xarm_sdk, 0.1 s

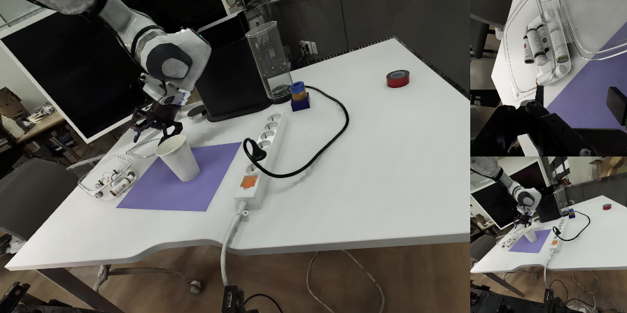R 596 107 96, -25 77 -59, 40 -47 -79, 70. Camera 48 -428 376, 75 39 -53, 20 -90 -38
arm.set_servo_cartesian([595.7, 107.3, 96.0, -126.8, -11.2, 26.2])
arm.set_gripper_position(668)

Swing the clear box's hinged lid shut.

arm.set_servo_cartesian([606.8, 109.3, 80.3, -120.8, -11.7, 20.9])
